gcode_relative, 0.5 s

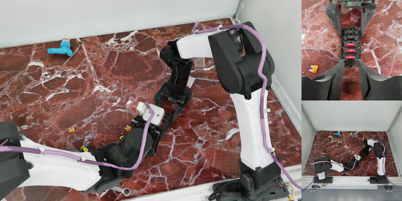R 291 -137 10, -29 23 -93, 63 78 0, 53. L 208 -74 74, 74 -58 -36, -62 -78 -2, 26. Camera -118 -3 724, 55 -11 -83, -19 -98 0

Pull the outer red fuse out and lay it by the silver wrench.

T1 G91 G1 X2.1 Y-4.7 Z-9.4 A-1.6 B-0.8 C0.1 S11.4
T2 G91 G1 X3.9 Y3.7 Z-13.6 A1.3 B0.9 C0.4 S25.3
